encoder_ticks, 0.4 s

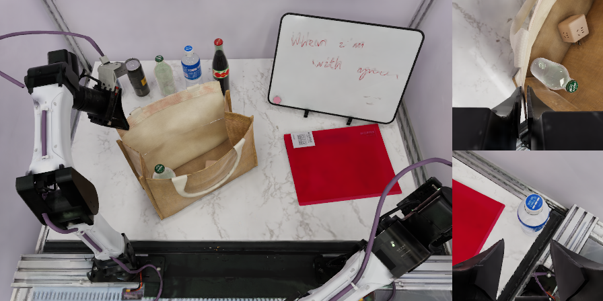R joints -55 22 53 -62 0 2, 88 -422 245, 50 -71 -50, -83 -56 -2, 55. L joints 13 97 103 -82 34 33, 329 301 240, 31 -50 -81, -47 -82 33, 7. Camera -157 -1 970, 48 4 -87, 1 -100 -4
1418,2293,2651,1342,2049,2075,55,2198,3156,3224,1113,2433,2426,7

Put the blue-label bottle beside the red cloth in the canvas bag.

1374,2287,2610,1438,2037,2059,54,2198,3156,3224,1113,2433,2426,0
